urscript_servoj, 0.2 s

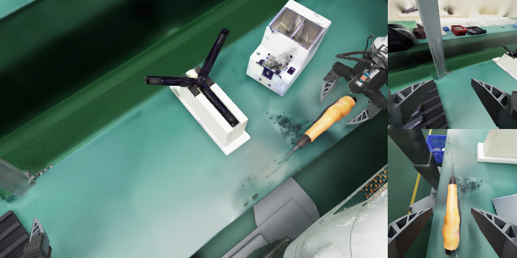R joints 40 27 -69 -111 -3 -5 68, 196 -314 74, -3 46 -89, 100 7 0, 80. L joints 104 -74 -141 -112 14 37 -81, 359 409 220, 75 -33 -57, -37 -93 4, 90. Camera 107 203 860, 31 -24 -92, -61 -79 0
servoj([0.6905, 0.4794, -1.2011, -1.9352, -0.0517, -0.0811, 1.1849]) # right
rq_move(29) # right
servoj([1.8182, -1.2835, -2.4543, -1.9528, 0.2401, 0.6491, -1.4219]) # left
rq_move(0) # left

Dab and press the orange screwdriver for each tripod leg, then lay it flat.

servoj([0.7265, 0.4707, -1.2710, -1.9144, -0.0614, -0.0754, 1.1447]) # right
rq_move(63) # right
